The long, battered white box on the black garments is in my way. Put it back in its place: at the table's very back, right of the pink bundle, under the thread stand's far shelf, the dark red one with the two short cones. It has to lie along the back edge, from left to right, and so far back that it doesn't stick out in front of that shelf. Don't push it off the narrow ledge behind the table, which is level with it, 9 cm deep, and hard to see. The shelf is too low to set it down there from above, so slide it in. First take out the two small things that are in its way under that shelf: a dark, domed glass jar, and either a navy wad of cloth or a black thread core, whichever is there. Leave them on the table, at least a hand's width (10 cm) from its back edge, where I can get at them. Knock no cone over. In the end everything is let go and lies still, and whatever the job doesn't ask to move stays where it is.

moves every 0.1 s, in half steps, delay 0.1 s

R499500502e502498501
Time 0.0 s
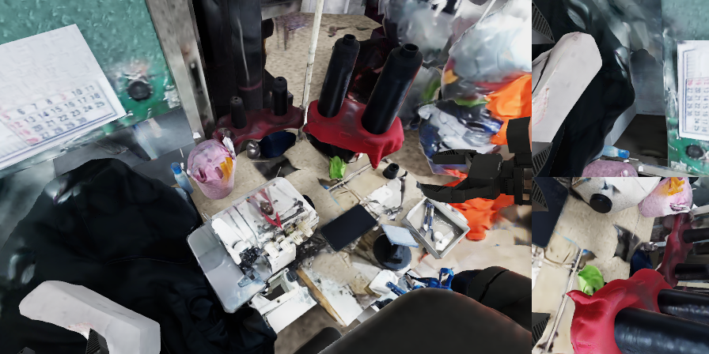C556 R590627338433559545557502582094e640629243 L416628259474529592596501527095e485648155

R499500506502500496500e506494501
R498500513506498492500e513486502
R495498518508496488500e519478503
R492500521509494487500e523470507
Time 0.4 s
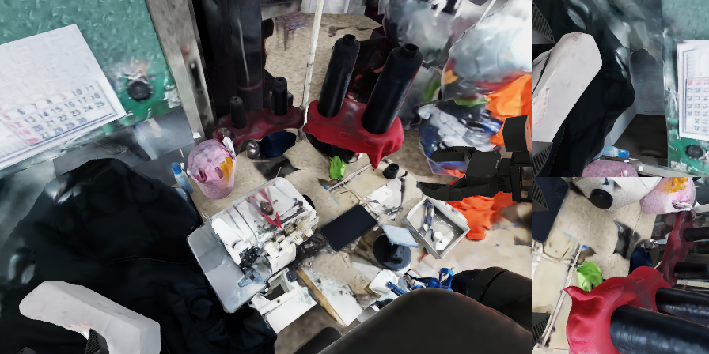C556 R590626341436560547556496582094e642626244 L416628259474529592596501527095e485648155

R487498525512494486500e527464509
R481498529514494485500e530456511
R474494534514492485500e532450516
R465494534515490488500e533446523
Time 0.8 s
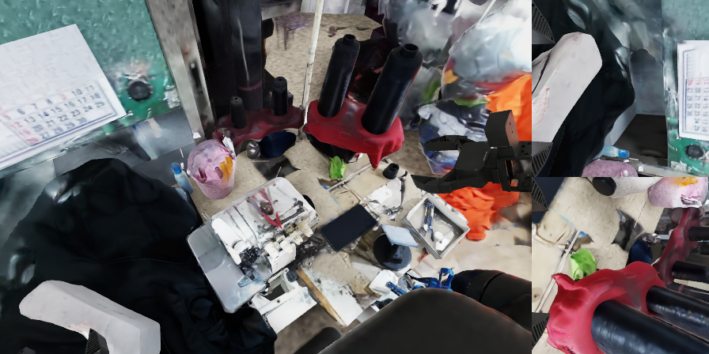C556 R586625348440561551551481584094e648618246 L416628259474529592596501527095e485648155

R456494534517488488500e530442524
R444496530518488491500e528438528
R435496527516490495500e526436533
R428498522513490500500e522436540
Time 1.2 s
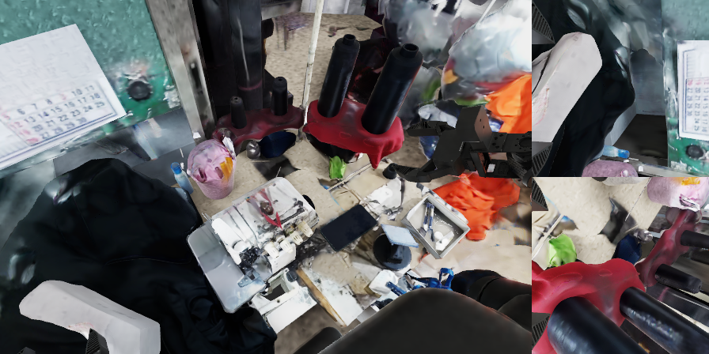C556 R574622355439557555544466583094e653606252 L416628259474529592596501527095e485648155

R423498519513490505500e518438545
R419502513512492508500e511440548
R417504509508496511500e506442555
R419508506503500513500e502448559
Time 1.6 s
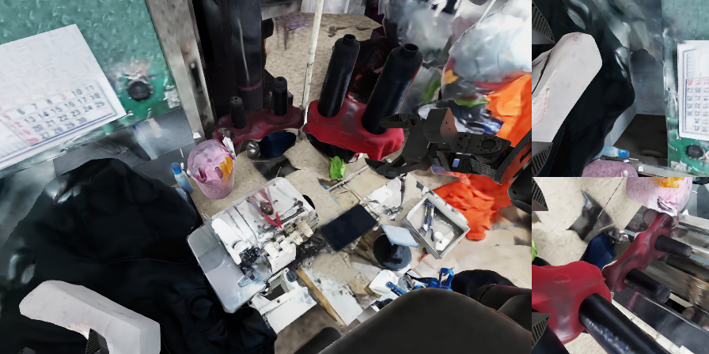C556 R557620359433547558542460581094e656594262 L416628259474529592596501527095e485648155

R423514501499502515500e496454561
R430518501497506519500e492460561
R441526502492510521500e487466561
R450534502488514519500e483472561
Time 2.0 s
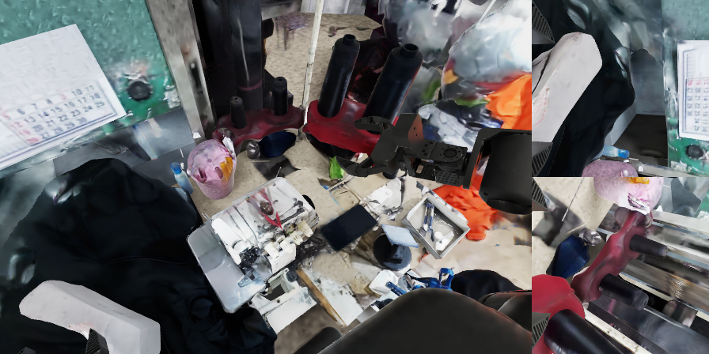C556 R542622360430538561552468579094e655586275 L416628259474529592596501527095e485648155

R461540503487518516500e478480561
R469546500484520514500e477488558
R480554499480522512500e476494553
R489558499481524511500e475500550
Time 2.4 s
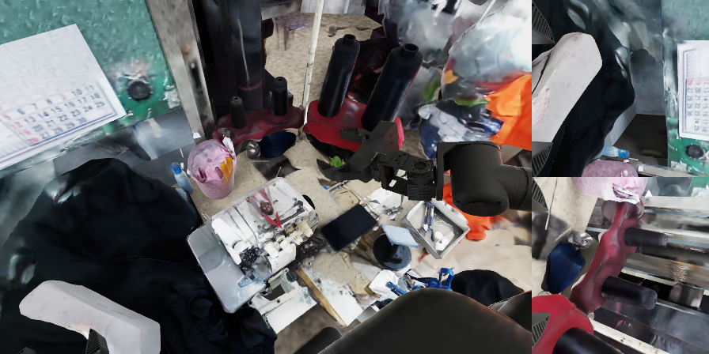C556 R536630361436536567567483573094e650583287 L416628259474529592596501527095e485648155

R497562496480526508500e475504546
R503566495479524505500e475508541
R506562492481522502500e477510536
R512558490482522500500e480510530
